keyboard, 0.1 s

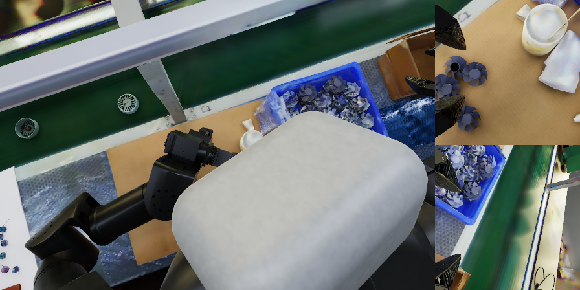R 511 649 314, -62 59 52, 65 2 76, 92. L -44 763 99, 5 99 9, -35 10 -93, 69. Camera 847, 0 99 15, 100 0 0

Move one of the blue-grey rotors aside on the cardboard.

L> f7 s1 e3 j2 x1
